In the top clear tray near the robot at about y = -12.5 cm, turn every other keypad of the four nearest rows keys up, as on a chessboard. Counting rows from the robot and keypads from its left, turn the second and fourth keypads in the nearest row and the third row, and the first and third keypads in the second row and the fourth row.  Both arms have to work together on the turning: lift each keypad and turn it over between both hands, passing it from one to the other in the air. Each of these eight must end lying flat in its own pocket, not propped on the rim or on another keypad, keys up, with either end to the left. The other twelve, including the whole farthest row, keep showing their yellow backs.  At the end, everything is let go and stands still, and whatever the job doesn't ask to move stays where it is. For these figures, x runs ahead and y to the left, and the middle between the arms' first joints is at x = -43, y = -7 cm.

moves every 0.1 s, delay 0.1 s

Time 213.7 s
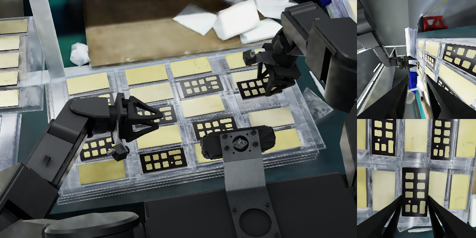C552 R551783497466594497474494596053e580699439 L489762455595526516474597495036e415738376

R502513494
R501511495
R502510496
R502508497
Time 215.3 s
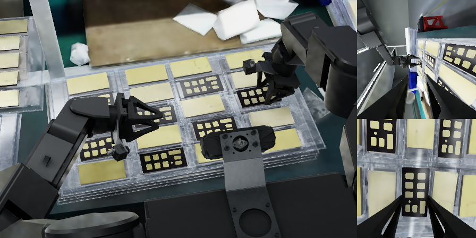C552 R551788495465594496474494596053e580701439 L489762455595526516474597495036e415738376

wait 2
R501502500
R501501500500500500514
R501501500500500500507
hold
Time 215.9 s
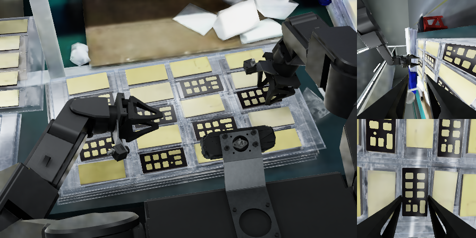C552 R551788496465593496475494597061e580702439 L489762455595526516474597495036e415738376

hold
hold
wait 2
R491497497498500505500
R483493494497499511500
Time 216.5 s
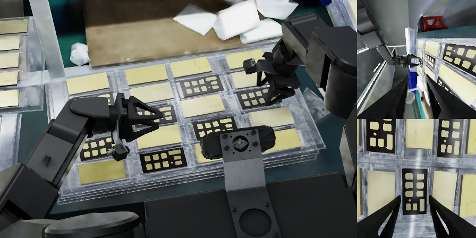C552 R549787495459591495475494597060e580702439 L489762455595526516474597495036e415738376

R490488499498500507500
R495485502
R498478498
R498471494501500502500
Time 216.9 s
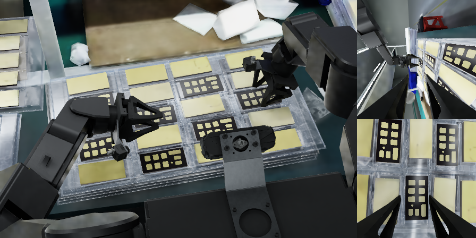C552 R548784493459591492477497597060e588702437 L489762455595526516474597495036e415738376

R499472482500499507474
R499484470499499506474
R497493462498497506487
R498497460498497506500
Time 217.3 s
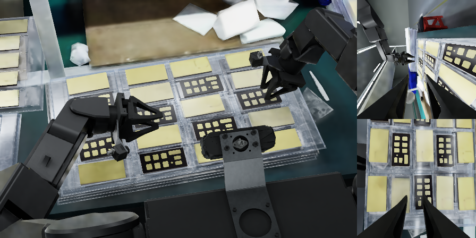C552 R551779483454589491479499598032e604705432 L489762455595526516474597495036e415738376

R499493463499499505500
R501493464499499504500e536502480
R501496476500498503500e522494489
R503503477500496500500
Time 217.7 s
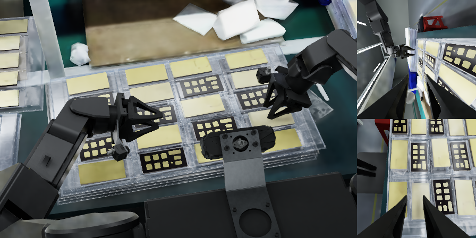C552 R552778471449585490480500598033e618711424 L489762455595526516474597495036e415738376

R500505480
R499507476499498502500
R502506482
R501504490
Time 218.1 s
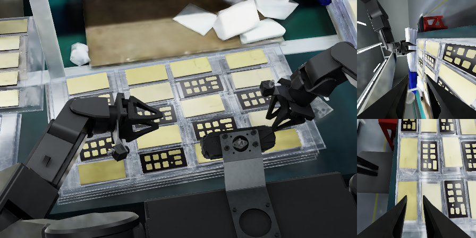C552 R553781465448585488480501598033e622712421 L489762455595526516474597495036e415738376

R498504495
R498507494
R498505494
R498503496
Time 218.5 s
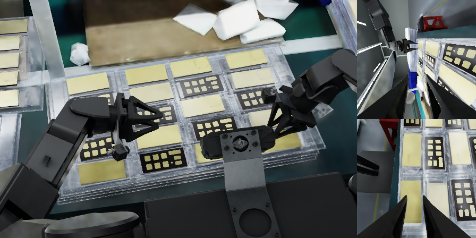C552 R553784463448585488480501598033e622713420 L489762455595526516474597495036e415738376

R497503496
R497504495
R497503496
R497501497
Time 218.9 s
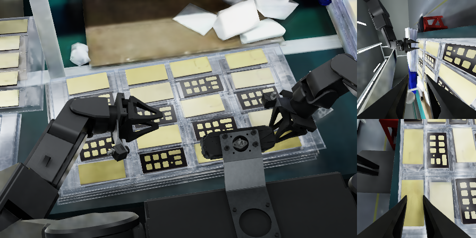C552 R553786462448585488480501598033e622714420 L489762455595526516474597495036e415738376

R496499498
R496498499
R496497499
R496496499
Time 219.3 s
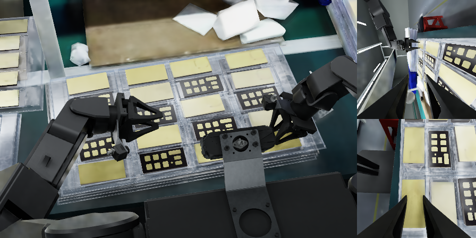C552 R553787462448585488480501598033e623714419 L489762455595526516474597495036e415738376

R497496499
R496496499
R497497500
R498498500
hold
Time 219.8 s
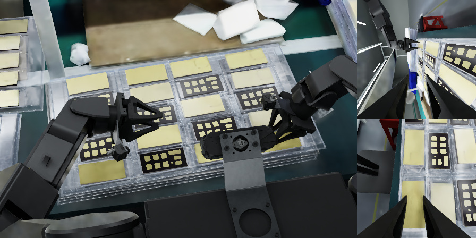C552 R553786462448584488479501598033e623714419 L489762455595526516474597495036e415738376

hold
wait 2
R502501499500499498500
R505502497499498496500
R506503497499498496500
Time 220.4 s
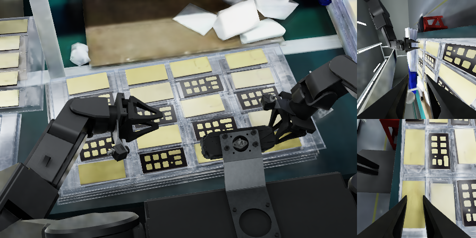C552 R553786461450586487478502597033e623714419 L489762455595526516474597495036e415738376

R506503497499498496500
R506503498500499496500
R506503500500499496500
R507503501501499495500
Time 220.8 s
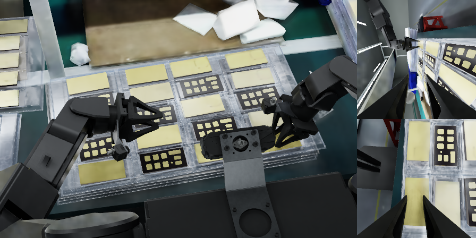C552 R555787460453587486476503597033e622714420 L489762455595526516474597495036e415738376

R508503502501500495500
R507503502501500495500
R509503501501499495500
R510504501501499495500
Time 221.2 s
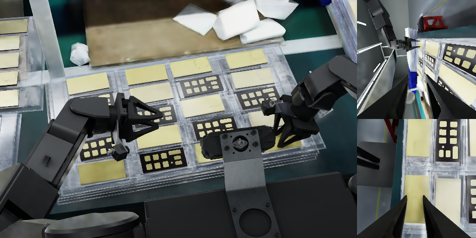C552 R556788461458590487476503597033e622714420 L489762455595526516474597495036e415738376

R511505501501500494500
R513506501501500493500
R500500500500500500500
R500500500500500500500
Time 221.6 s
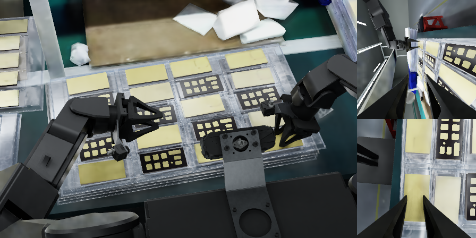C552 R557788462460591489476502597033e622713420 L489762455595526516474597495036e415738376

R503501500
R503501500
R503502502501501498500
R504502505502502497500
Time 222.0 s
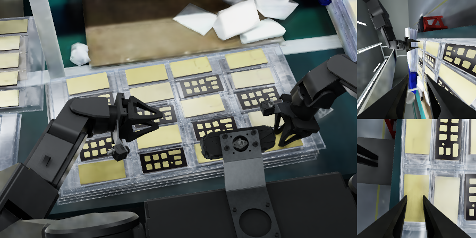C552 R557788462461592490477501597033e622713420 L489762455595526516474597495036e415738376

R503502504
R503502504501502499500
R498500503500502502500
R495499500499501504500
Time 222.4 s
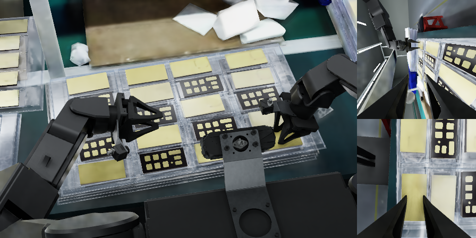C552 R556788463460591492478499598033e622713420 L489762455595526516474597495036e415738376

R496498499499500504500
R496498500499500504526
R496498500499501504526
R496499499499501504515
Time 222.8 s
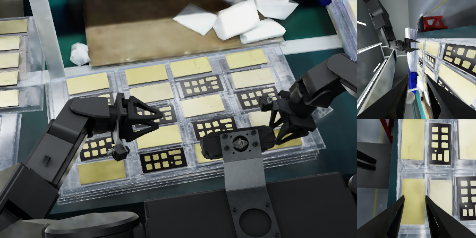C552 R554786463455589491478499598057e622713420 L489762455595526516474597495036e415738376

R495500498498501504500
R498501499
R501502501
hold
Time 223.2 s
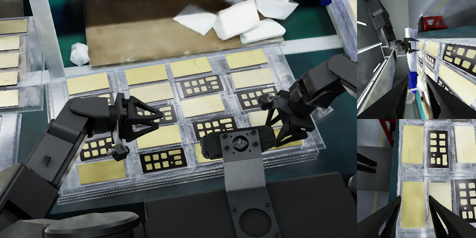C552 R553786463452587491479499598058e622714420 L489762455595526516474597495036e415738376

R501502500
R502502500
R501502500
R502502501
R501501501
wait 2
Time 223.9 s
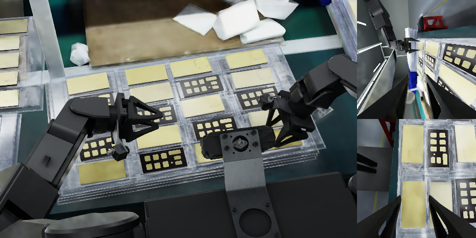C552 R553786463452587490479499598058e622714420 L489762455595526516474597495036e415738376

hold
R503501500500499498500
R505503499501499497500
R505503500501499496500
R507503499501499495500
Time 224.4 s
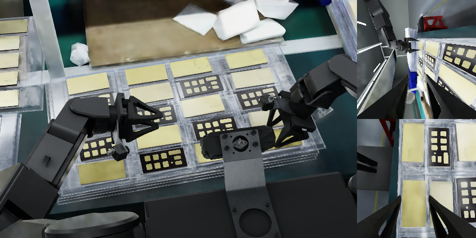C552 R554787463453588490479500598058e622714420 L489762455595526516474597495036e415738376

R507503501501499495500
R505502499501499496500
R506503499501499496500
R507503499501499495500
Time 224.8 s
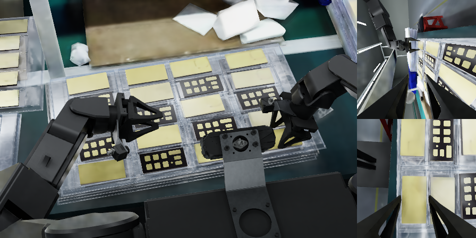C552 R556788463458590491479500598058e622714420 L489762455595526516474597495036e415738376

R507503500501499496500
R506501500501499496500
R508502500501499494500
R500500500500500500500
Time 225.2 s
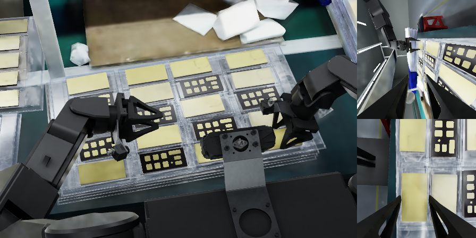C552 R558789464463592492479500598058e622714420 L489762455595526516474597495036e415738376

R500500500500500500500
R503500500
R503500500
R503501499
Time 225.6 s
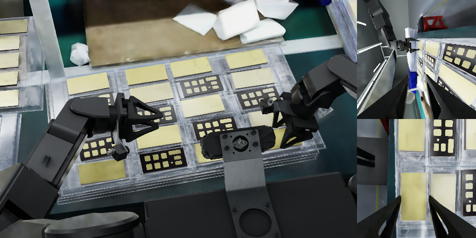C552 R557789464462592492480500598058e622713420 L489762455595526516474597495036e415738376

R500500499500499501500
R497498498499499502500
R497497499500500503500
R496497500500500504500
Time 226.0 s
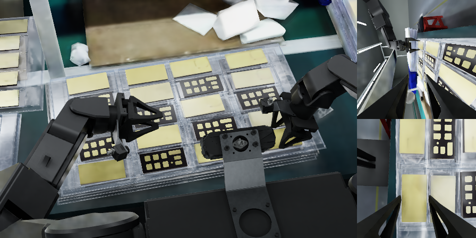C552 R555788463457590491479500598058e622713420 L489762455595526516474597495036e415738376

R498498499
R501499499
R503500497499499499500
R504501498500499497500
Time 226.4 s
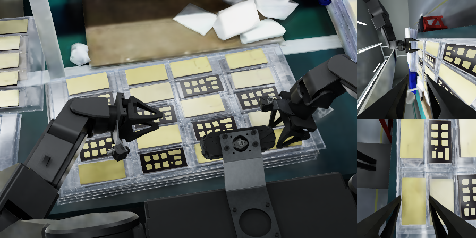C552 R555787463456589490479500598058e622713420 L489762455595526516474597495036e415738376

R507503501501499496500
R507502500501499496500
R509502502501500495500
R509503501501500494500
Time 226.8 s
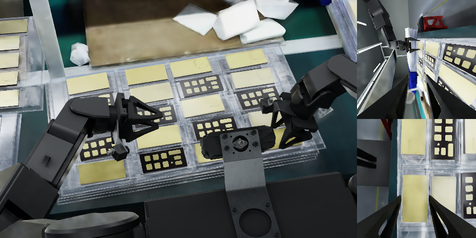C552 R557789463461592491479500598058e622713420 L489762455595526516474597495036e415738376

R507503500501499496500
R507502499501498496500
R509503499501498494500
R509503498500498494500
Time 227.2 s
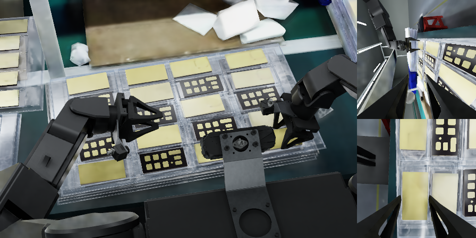C552 R559789464464593492479500598058e622713420 L489762455595526516474597495036e415738376

R500500500500500500500
R500500500500500500500
R503500500
R503500500
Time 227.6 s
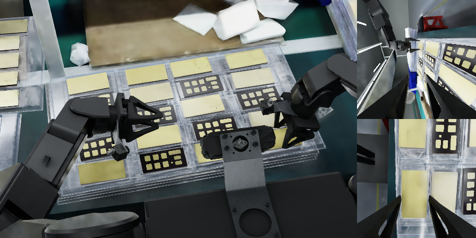C552 R559789464465593492479500598058e622713420 L489762455595526516474597495036e415738376

R503501499
R503501499500500499487
R502500499500499499487
R501500499500499499492
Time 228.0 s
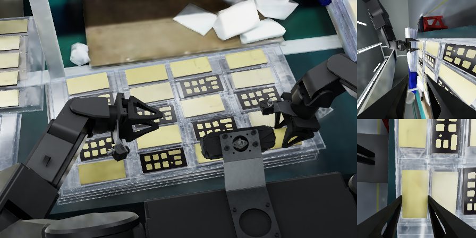C552 R559789464465593492479500598052e622713420 L489762455595526516474597495036e415738376

R501500500500500499493
R501500500500500500494
R500501500500500500494
R500500500500500500504
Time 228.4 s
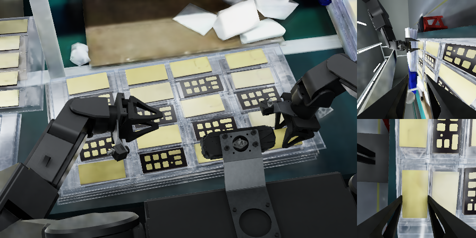C552 R559789463465593492478501598052e622712421 L489762455595526516474597495036e415738376

hold
R500500500500500500490
hold
R499495502500500500504
R498490504
R497482508
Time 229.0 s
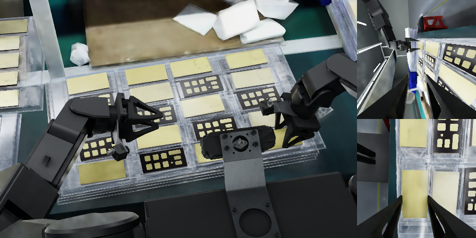C552 R559787464466594491478502598052e622711421 L489762455595526516474597495036e415738376

R497477511
R487478508
R476482501
R466489495500499503500
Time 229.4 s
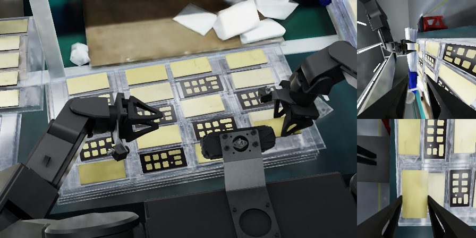C552 R555780466466594492482501598052e620709423 L489762455595526516474597495036e415738376

R455491491500497506500
R455492491500498507500
R459494490499498507500
R460494491498499507500
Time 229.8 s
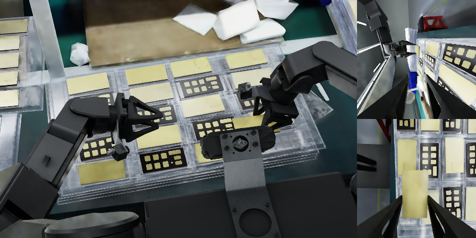C552 R542777465460591492481500598052e616710425 L489762455595526516474597495036e415738376

R460495491499499507500
R459494489499499508500e485516502
R459493488498499508500
R459490491498500509500
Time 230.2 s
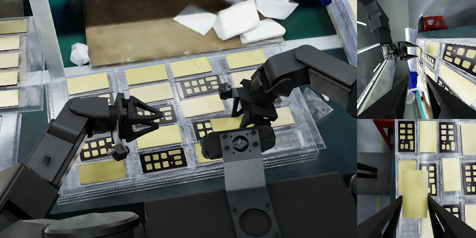C552 R527776462452587491482501598052e610714427 L489762455595526516474597495036e415738376

R462486493499500508500
R468485493499500507500
R473487493499499506500
R476488494499499506500
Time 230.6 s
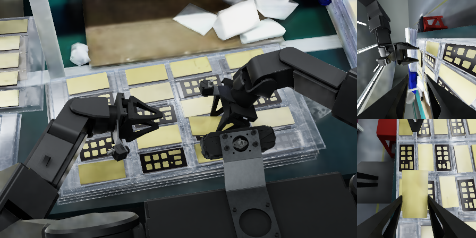C552 R516773460447584490482501598052e606716428 L489762455595526516474597495036e415738376

R482490496500500505500
R480485495500500504500
R475481494499500504500
R478483494500498505500
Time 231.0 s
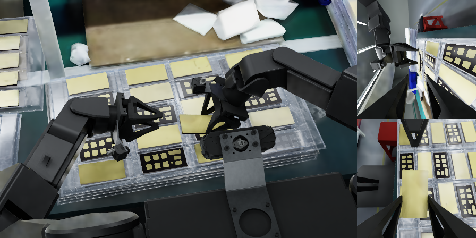C552 R512771459445583489484502599052e604716429 L489762455595526516474597495036e415738376

R486488496501498504500
R495491501
R496492501
R496492501
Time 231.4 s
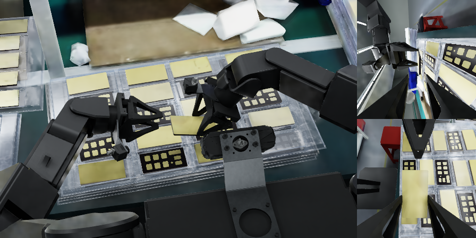C552 R509769458443582488482502598052e602717429 L489762455595526516474597495036e415738376

R496492501
R498495501
R499498501
hold
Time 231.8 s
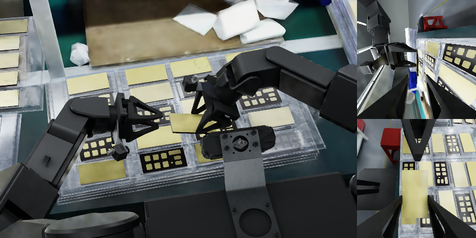C552 R508768458442581489483501598052e602717429 L489762455595526516474597495036e415738376

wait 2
L511504501
L520506502
L522506501
L525505500499502499500
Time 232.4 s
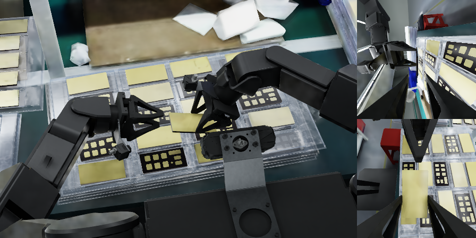C552 R508768458442581489483501598052e602717429 L493762456595525517475597496036e416739377

L523507500
L519507500
L517505500
L514506500
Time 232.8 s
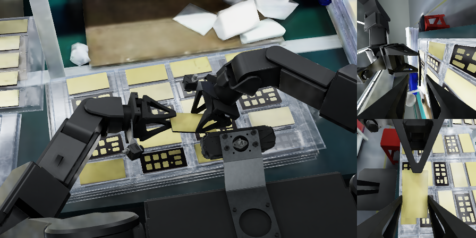C552 R508768458442581489483501598052e602717429 L498763456595525516476597496036e419740378

L510505500499501500465
L508504500499501500465
L506504500499501500480
R501502499500500499490 L507501500
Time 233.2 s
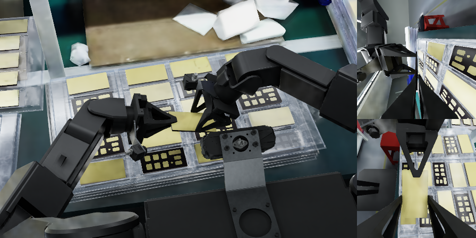C552 R508767458442581489483501599052e602717429 L498764457595526516475597494004e420741379

L507501500
R500501498500500500504 L508500500
R500500499500500500540 L507500499
R499500498500499500540 L505500499
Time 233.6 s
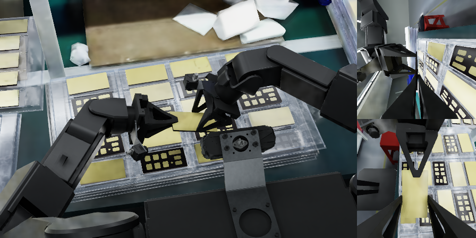C552 R509767459442581490483501599074e602717429 L500765457596525516475597494004e420741379

R498500498499499500531
R498500499500500500512 L496501501
L495500501
R499499498 L496500501
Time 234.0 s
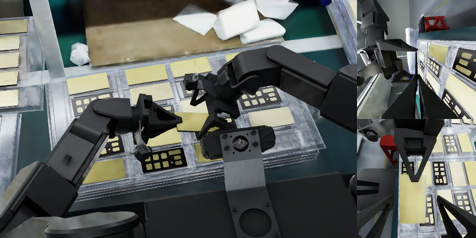C552 R508767459442581490483501599094e602717429 L501765457596525515476597494004e421741380

L497499501
L498499501
R500500500499500501500 L498499501479494497497
R501501501 L498500500457488494497
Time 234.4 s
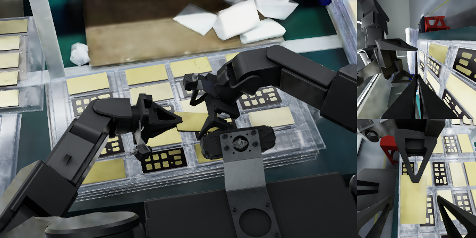C552 R508767458442581489483500598095e602717429 L500766456595526514477595478004e421741380

R502501503499501502500 L501496500455488493497
R502501503 L502490502456487491497
R505503505499502502500 L503490505455486491497
R505503506499502502500 L505494505454486491497
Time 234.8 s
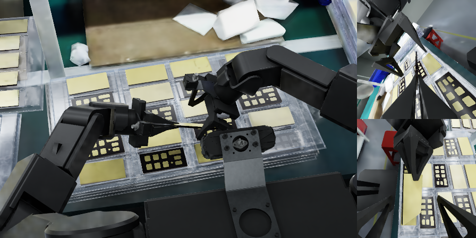C552 R507766458439578488481500598095e602717429 L500765455595529514498549413004e427744382

R507504507499503501500 L502497506452485490497
R507504507499503502500 L501498506452484489497
R507506506 L503502505450483486497e503504498
R506507505 L499514499443484488497e470483497
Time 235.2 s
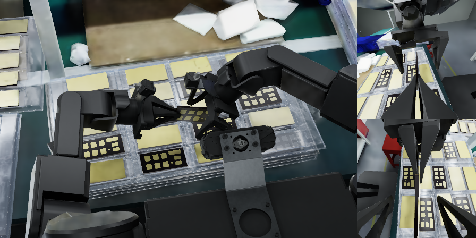C552 R508766459437577489482500598095e603717429 L502758460596521518518501402004e434748383

R504507502 L492526491433487494497e459479493
R503508500 L490526488429488496497e469488487
R503507501 L498519482436492495497e481498484
R503505501 L507505482451493493497
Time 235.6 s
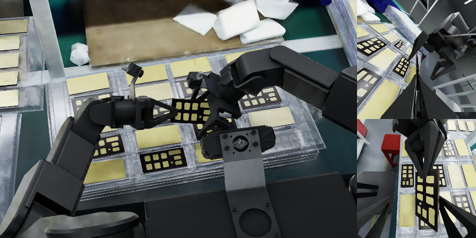C552 R508767459437577489483500599095e603718428 L498765461595527518533422447004e427745381

R503505502 L508500488453490491497
R503505501 L505498491455490492497
R503505502 L500497494476494496497
R502504501 L499497496496499499497
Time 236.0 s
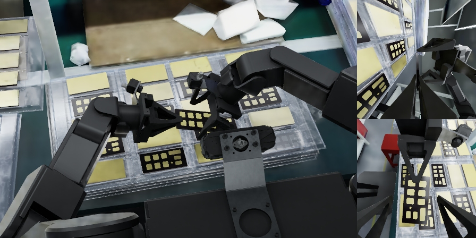C552 R509768459437577489483501599095e603718428 L501765458595526514526404506004e425746378

R502502502 L497499498e501504495
L496501498
L499501498
L501503496
